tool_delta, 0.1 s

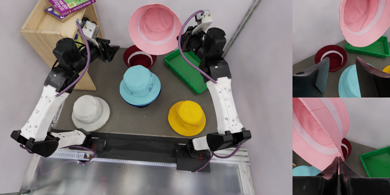R 150 487 559, -42 8 91, 90 15 40, 1. L -140 477 505, 62 -1 79, 79 0 -62, 48. Camera 958, 0 88 47, 100 0 0

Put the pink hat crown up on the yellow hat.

R506476490508508483499 L500500500500500500501
